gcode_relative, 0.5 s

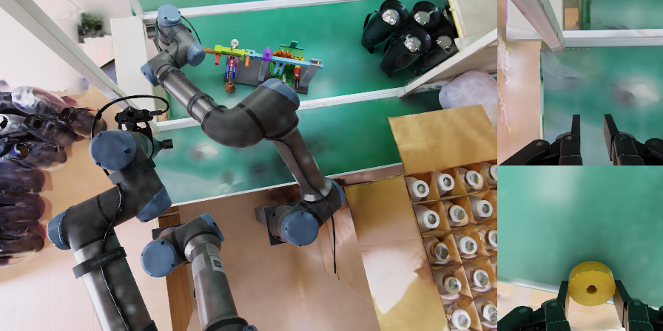R 745 154 8, -8 25 -96, -96 -28 1, 42. L 350 184 260, 26 0 -97, 0 -100 0, 23. Camera 140 -14 994, 13 -11 -99, -18 -98 8

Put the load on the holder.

T1 G91 G1 X-1.8 Y-17.9 Z85.6 A-0.1 B-0.3 C-0.9 S2.1
T2 G91 G1 X0.0 Y0.0 Z0.0 A0.0 B0.0 C0.0 S22.7
